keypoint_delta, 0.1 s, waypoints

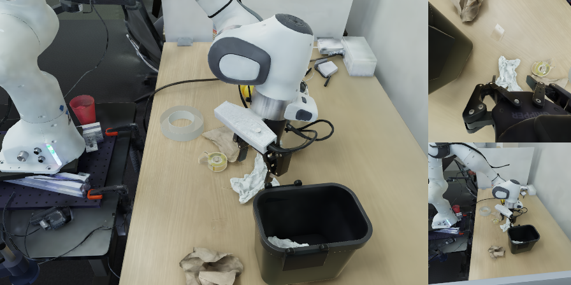R 92 598 530, -14 99 -11, -63 0 77, 83. Camera 656, 0 69 72, 100 0 0

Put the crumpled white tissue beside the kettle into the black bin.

R498522497503501497498502504
